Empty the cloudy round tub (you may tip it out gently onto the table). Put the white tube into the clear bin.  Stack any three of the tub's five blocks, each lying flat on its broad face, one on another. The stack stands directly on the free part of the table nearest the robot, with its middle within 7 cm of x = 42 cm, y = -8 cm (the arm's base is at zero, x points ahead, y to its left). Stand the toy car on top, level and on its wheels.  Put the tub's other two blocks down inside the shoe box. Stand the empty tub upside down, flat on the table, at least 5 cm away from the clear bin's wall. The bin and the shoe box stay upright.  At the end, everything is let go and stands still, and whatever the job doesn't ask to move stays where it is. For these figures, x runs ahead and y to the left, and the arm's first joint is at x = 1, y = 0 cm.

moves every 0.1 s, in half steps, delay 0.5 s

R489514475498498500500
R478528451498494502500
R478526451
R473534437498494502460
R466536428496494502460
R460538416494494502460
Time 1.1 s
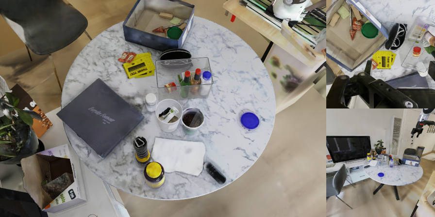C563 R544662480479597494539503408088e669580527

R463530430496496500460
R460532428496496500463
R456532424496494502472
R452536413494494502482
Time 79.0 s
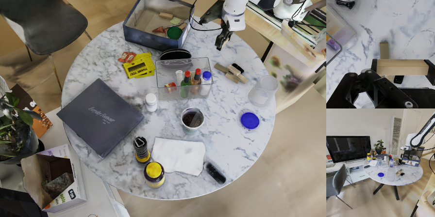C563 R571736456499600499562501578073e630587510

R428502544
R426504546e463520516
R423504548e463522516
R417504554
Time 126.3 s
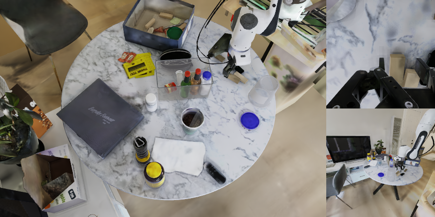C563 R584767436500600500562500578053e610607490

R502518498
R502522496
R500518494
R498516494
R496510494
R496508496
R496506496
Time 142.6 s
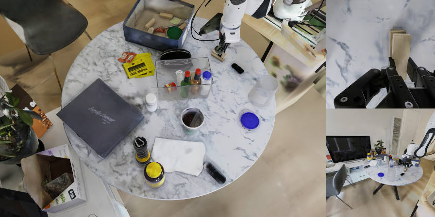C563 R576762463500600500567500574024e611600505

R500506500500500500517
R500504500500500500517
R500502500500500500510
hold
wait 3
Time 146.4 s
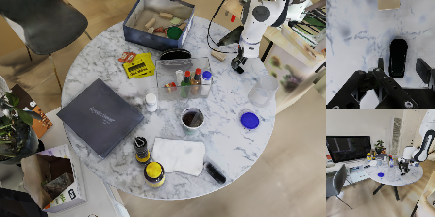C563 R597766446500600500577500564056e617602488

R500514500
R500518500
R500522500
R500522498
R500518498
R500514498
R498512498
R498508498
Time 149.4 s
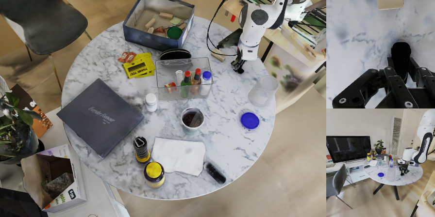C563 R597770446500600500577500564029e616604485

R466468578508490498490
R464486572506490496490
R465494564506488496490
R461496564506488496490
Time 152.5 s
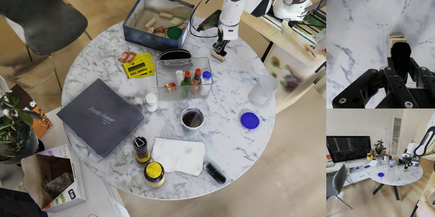C563 R574759465500600500570500571029e614598506

hold
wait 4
R500498500500502500515
R500498500500502500515
R500498500500502500515
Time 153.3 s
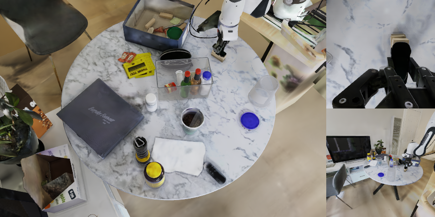C563 R574760464500600500570500571029e613598506

R502498500500502500508
hold
hold
hold
hold
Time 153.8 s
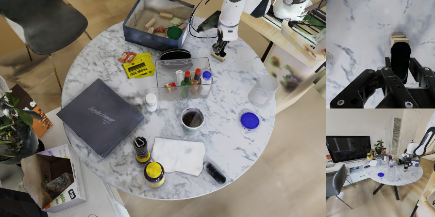C563 R573760464500600500570500571040e613599506

hold
hold
hold
R502470500
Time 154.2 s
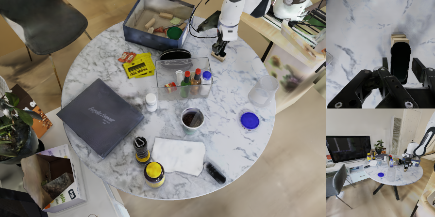C563 R573760464500600500571500571044e613598506

R502442500
R502398502
R503366514
R507360526508494500500
R510370535510494501500
R516412537510492499500
R518450535508492498500
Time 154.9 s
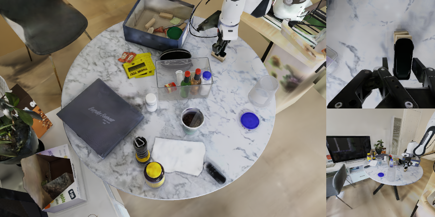C563 R573756462500600498572502570044e616597507

R518480531506494496500
R517496525504496494500
R513500521504496494500
R511498517504496494500
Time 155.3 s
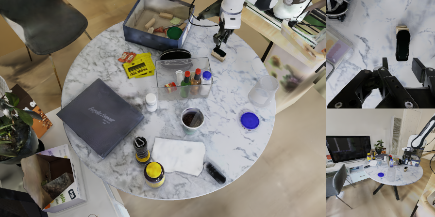C563 R571738460499600497572503569044e630587509

R507496510502496496500
R504496506
R502496502
hold
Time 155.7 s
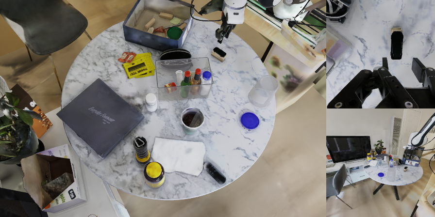C563 R572734463498600499572502570044e638585507

hold
hold
hold
hold
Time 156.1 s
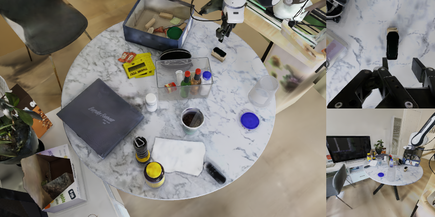C563 R573734464500600500571500571044e639584507

hold
hold
hold
hold
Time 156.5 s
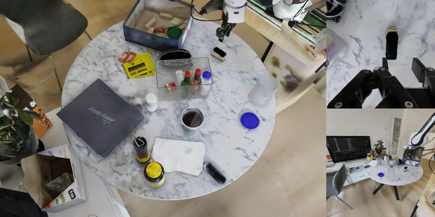C563 R574734464500600500570500571044e640584507

hold
hold
hold
hold
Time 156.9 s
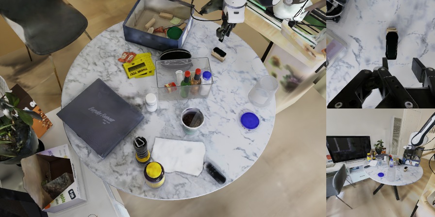C563 R574734464500600500570500571044e640584507

hold
hold
hold
hold
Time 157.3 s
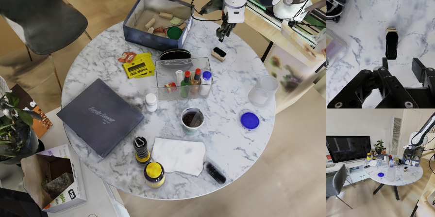C563 R574734464500600500570500571044e640584507

done
